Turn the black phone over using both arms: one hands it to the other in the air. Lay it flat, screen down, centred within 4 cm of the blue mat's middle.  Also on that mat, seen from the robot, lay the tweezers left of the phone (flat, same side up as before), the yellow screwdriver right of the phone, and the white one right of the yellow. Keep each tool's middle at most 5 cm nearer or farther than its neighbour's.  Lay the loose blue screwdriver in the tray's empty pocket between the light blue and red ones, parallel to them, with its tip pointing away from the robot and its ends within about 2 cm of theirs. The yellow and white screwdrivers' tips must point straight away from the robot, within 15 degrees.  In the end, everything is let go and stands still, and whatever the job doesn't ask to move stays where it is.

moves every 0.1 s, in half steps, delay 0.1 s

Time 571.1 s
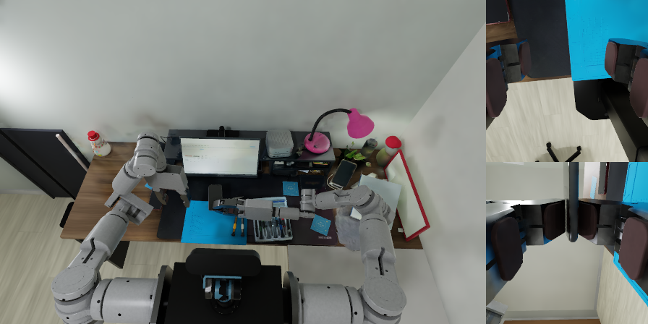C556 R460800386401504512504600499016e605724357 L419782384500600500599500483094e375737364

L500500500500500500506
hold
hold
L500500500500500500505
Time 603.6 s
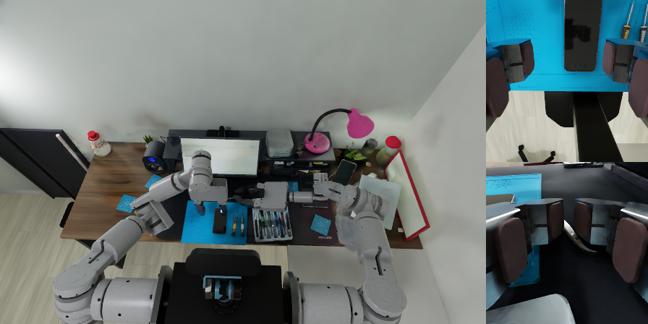C556 R486828415406530518520505598023e595724358 L459801379500600500600500494092e398742361

L493486501
L493486501
R500502500 L493488501500500500506
L496490501
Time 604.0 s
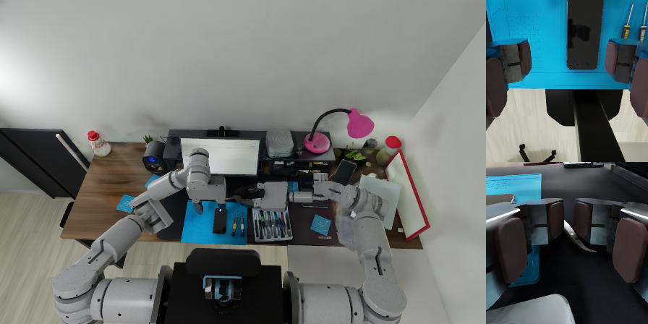C556 R486828415406530518520505598023e595724358 L458799380500600500600500494093e398740361

L497490500
L497492500500500500507
L496492501e490488507
L494492500e489488506
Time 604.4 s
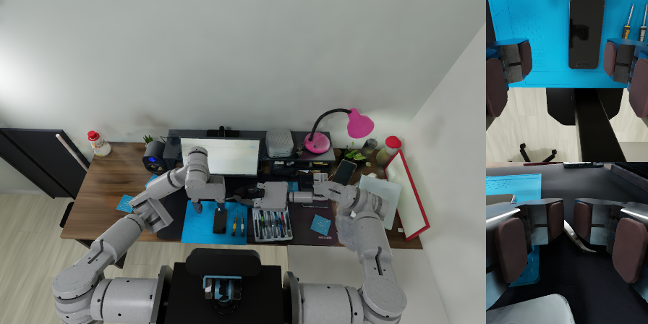C556 R486828415406530518520505598022e595724358 L457797380500600500600500494090e398739362

L493494501501500501507
L497496500
L497494500
L497494500500500500506
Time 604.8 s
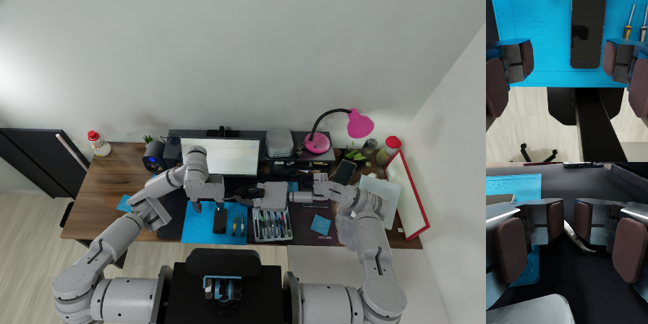C556 R486828415406530518520505598022e595724358 L456796380500600500600500493092e396738363

L499496501
L499496501
L497494500500500500506
L497494500
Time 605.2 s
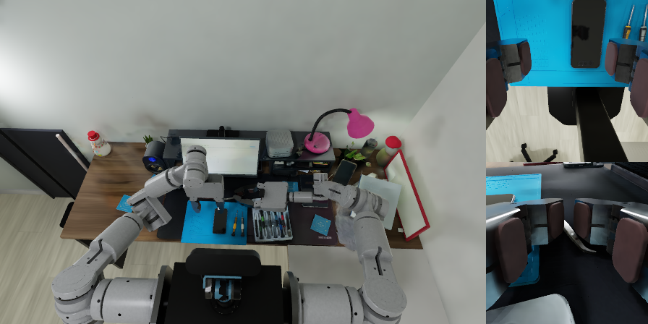C556 R486828415406530518520505598022e595724358 L456795380500600500600500493093e396737363

L497496500
L497496500500498500505
L497496500
L497496500
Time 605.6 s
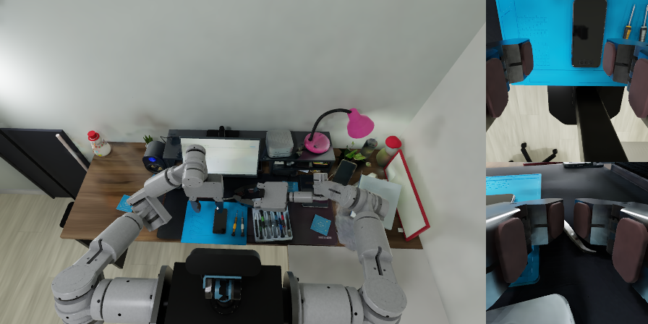C556 R486828415406530518520505598022e595724358 L455794380500600500600500494091e396737363

L497496500
hold
hold
hold
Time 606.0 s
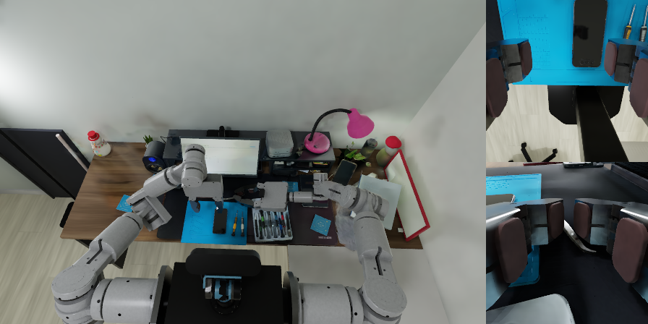C556 R486828415406530518520505598022e595724358 L455793380500600500600500494094e396737363

hold
hold
hold
hold
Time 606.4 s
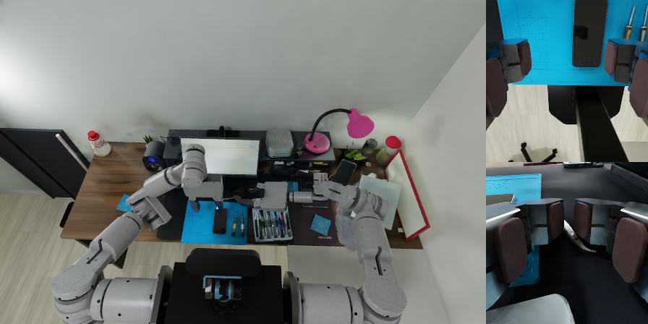C556 R486828415406530518520505598022e595724358 L455793380500600500600500494091e396736363

hold
hold
hold
L500500500500500500505
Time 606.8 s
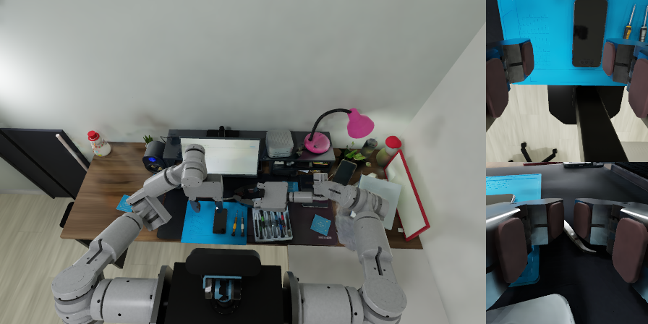C556 R486828415406530518520505598022e595724358 L455793380500600500600500494092e396736363

hold
hold
L500500500500502500506
hold
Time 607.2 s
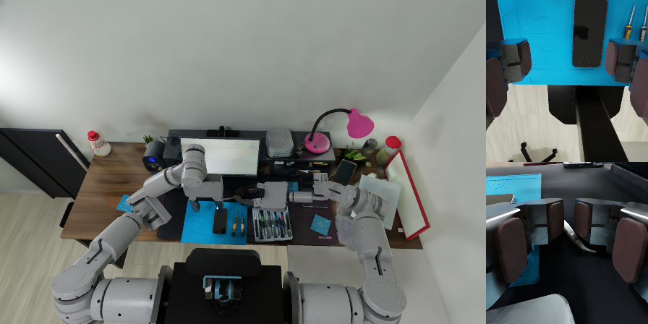C556 R486828415406530518520505598022e595724358 L455793380500600500600500494094e396736363

hold
L501500499500500500506
hold
hold
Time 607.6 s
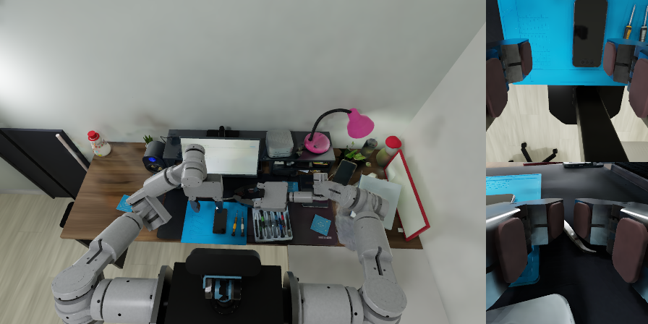C556 R486828415406530518520505598022e595724358 L455793380500600500600500494090e396736363

L500500500500500500507
hold
hold
L500500500500500500506
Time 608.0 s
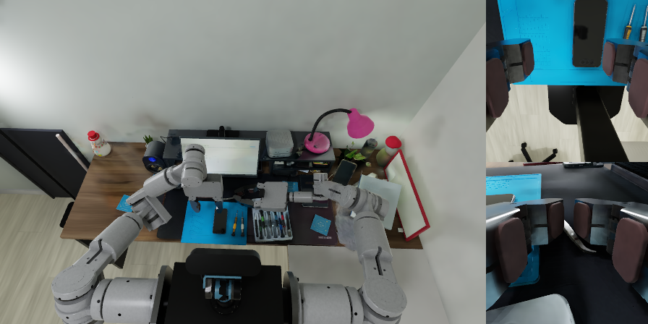C556 R486828415406530518520505598022e595724358 L455793380500600500600500494092e396736363

hold
hold
L500500500500500500506
hold
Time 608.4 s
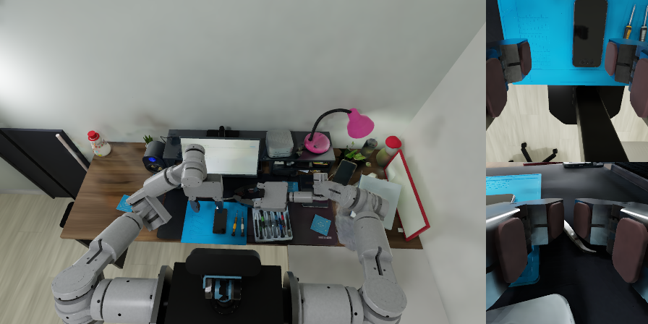C556 R486828415406530518520505598023e595724358 L455793380500600500600500494092e396736363

hold
L500500500500500500505
hold
hold
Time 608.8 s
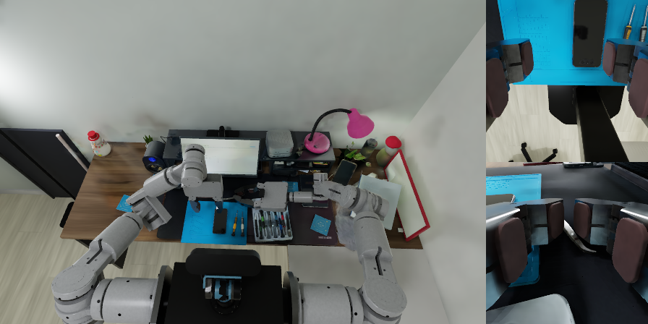C556 R486828415406530518520505598023e595724358 L455793380500600500600500494091e396736363

hold
hold
hold
hold
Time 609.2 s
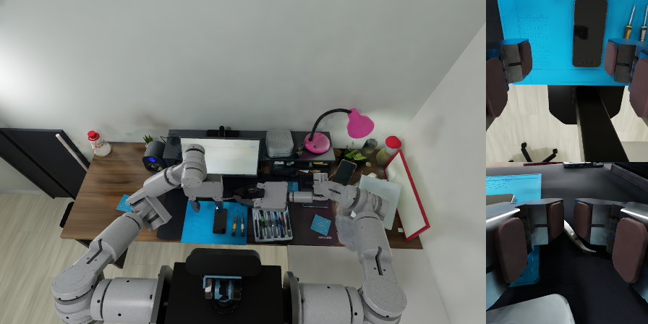C556 R486828415406530518520505598023e595724358 L455793380500600500600500494094e396736363

hold
hold
hold
hold
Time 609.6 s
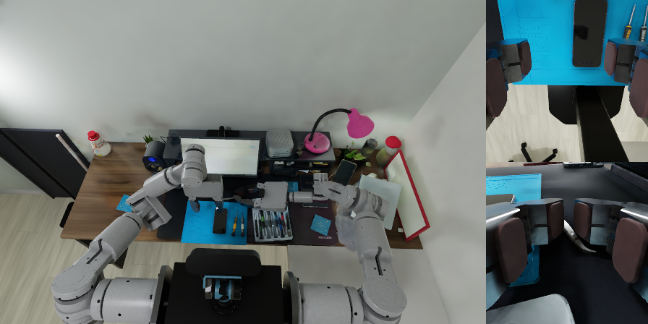C556 R486828415406530518520505598023e595724358 L455793380500600500600500494091e396736363

L499500501500500500505
hold
hold
L500500500500500500505
